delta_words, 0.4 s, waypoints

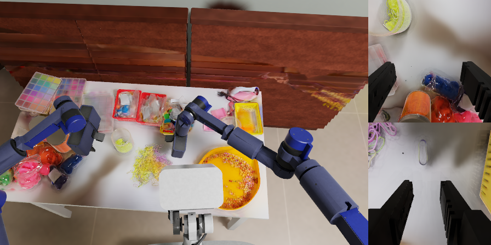R -35 1168 467, -14 99 4, 11 -2 99, 20. L -335 1014 417, 4 100 -1, -18 0 -98, 50. Camera 1216, 0 90 44, 100 0 0

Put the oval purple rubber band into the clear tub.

R left 13 down 4 near 5 cw 1 tipleft 1 open 1 L right 0 open 1
